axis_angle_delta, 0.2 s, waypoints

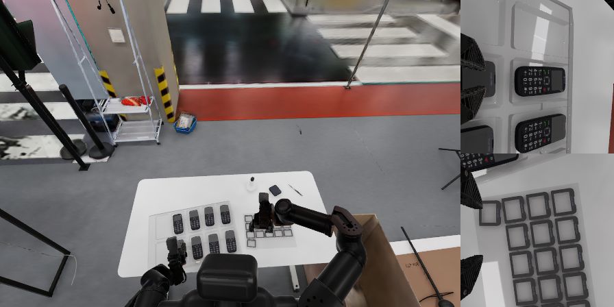R 397 -178 107, 3 -2 -100, -12 -99 2, 59. L 369 260 31, 70 15 -70, 22 -98 1, 21. Camera -55 1 1279, 65 -2 -76, -3 -100 1

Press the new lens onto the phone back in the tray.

right position: 0.0 0.0 0.0; rotation: 0.51 0.08 0.85 0.1; gripper: 6.1
left position: 0.0 -0.1 -0.4; rotation: -0.98 -0.16 0.11 0.2; gripper: 2.0
